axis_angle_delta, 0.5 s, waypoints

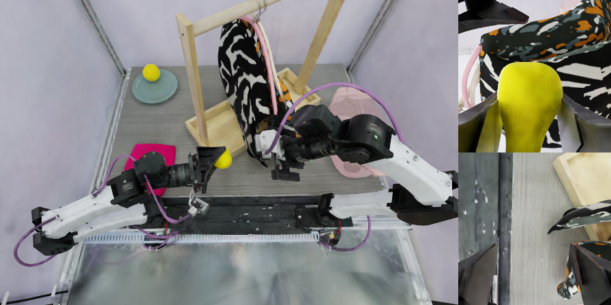R 85 -81 310, 12 67 -73, 97 6 22, 76. L 103 59 306, 18 -98 -7, 5 8 -100, 49. Camera -193 33 902, 46 1 -89, 0 -100 -1

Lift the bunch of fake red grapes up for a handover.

right position: 3.5 -8.0 -1.1; rotation: 0.01 0.07 -1.00 23.0; gripper: 7.6
left position: 6.6 7.1 -1.8; rotation: -0.37 0.63 0.68 33.0; gripper: 0.7
